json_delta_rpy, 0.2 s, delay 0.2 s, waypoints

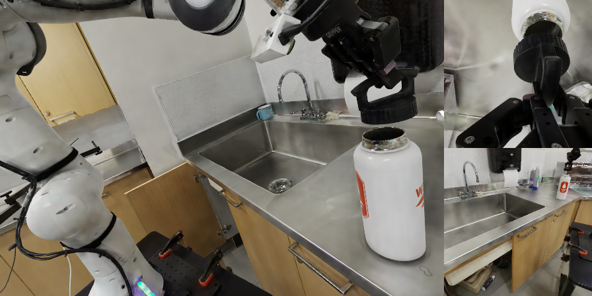R 331 -538 318, 33 -38 -86, 74 67 -2, 17. Camera -67 -581 400, 65 69 -31, 61 -72 -32

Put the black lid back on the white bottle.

{"arm": {"position": {"x": -6.7, "y": 7.2, "z": 2.0}, "rotation": {"roll": 0.8, "pitch": -0.6, "yaw": 1.1}, "grip": 0.00}}
